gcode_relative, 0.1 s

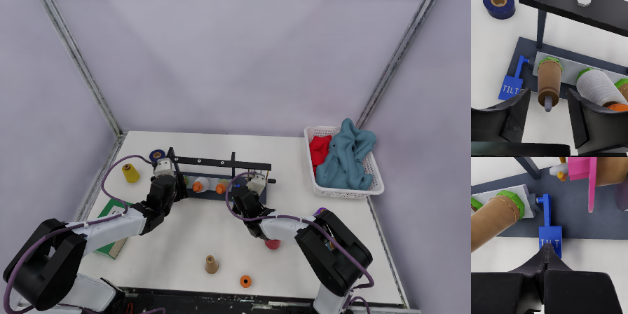R 367 -48 45, 81 18 -56, -4 -94 -35, 0. L 390 186 95, 89 7 -45, 15 -98 16, 56. Camera -73 -54 849, 63 3 -77, 5 -100 0

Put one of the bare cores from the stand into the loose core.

T2 G91 G1 X0.0 Y0.0 Z0.0 A0.0 B0.0 C0.0 S55.8
